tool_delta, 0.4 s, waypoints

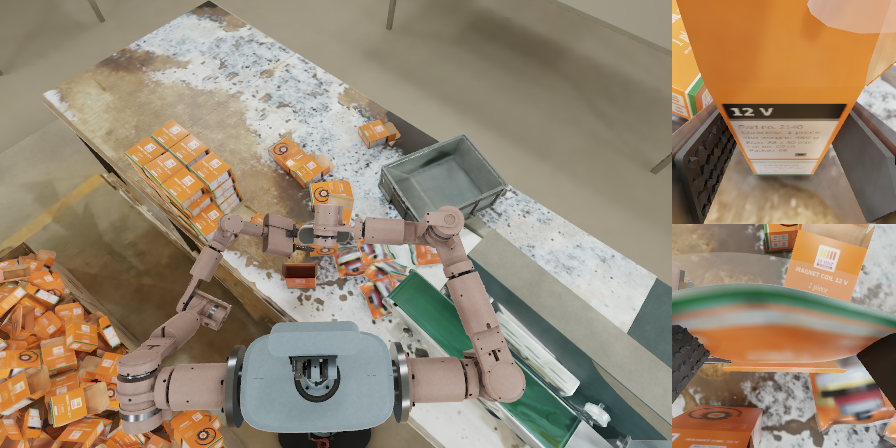R -23 1150 610, -3 83 55, 100 0 6, 77. L -70 1302 632, 84 54 5, 6 0 -100, 46. Camera 1376, 2 88 48, 100 -2 0

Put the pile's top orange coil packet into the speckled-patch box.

R497491529500501499497 L500500500500500500497
